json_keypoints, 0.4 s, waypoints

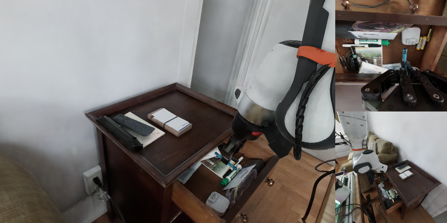R 351 25 37, 18 2 -98, -5 100 1, 7. Camera 185 467 443, 59 -62 -52, -69 -72 7
{"arm": {"points": [329.6, 22.5, 155.2, 351.9, 11.2, 37.0, 350.5, 38.4, 37.3]}}

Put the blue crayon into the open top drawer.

{"arm": {"points": [343.3, 18.9, 57.5, 364.0, 10.2, -60.8, 363.5, 30.2, -60.7]}}
